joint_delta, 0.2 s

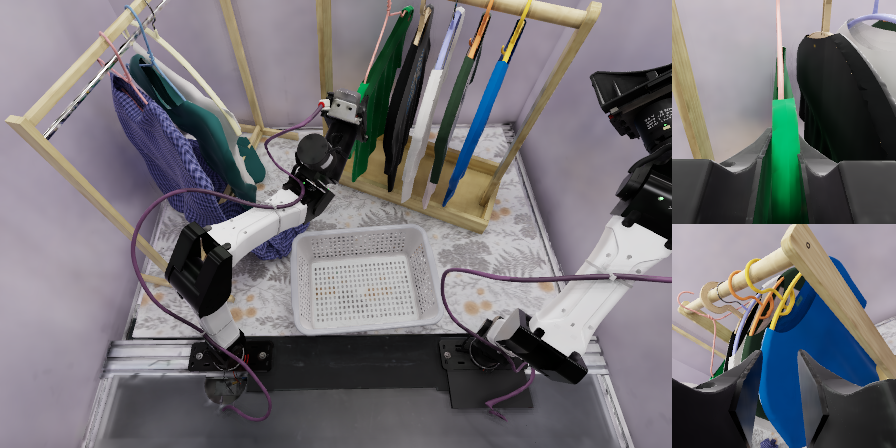R joints -40 70 110 -34 -39 45, 285 -377 564, 100 0 7, 5 -76 -65, 30. L joints -43 98 78 44 -17 9, 433 -14 418, 84 -37 40, -39 -92 -2, 14. Camera -191 30 943, 52 2 -86, 0 -100 -2

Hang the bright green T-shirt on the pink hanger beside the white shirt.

R500500500500500500501 L508542509533511499486
